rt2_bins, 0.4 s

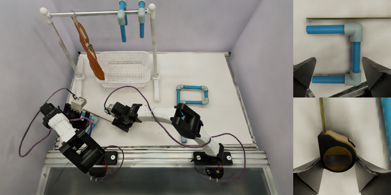R 187 170 18, 18 39 -90, 91 -41 0, 54. L 185 409 90, 55 -25 -79, -40 -92 1, 86. Camera -164 49 967, 49 0 -87, 0 -100 0

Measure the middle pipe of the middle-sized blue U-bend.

0 127 128 128 127 128 128 167 113 111 113 127 128 128 89
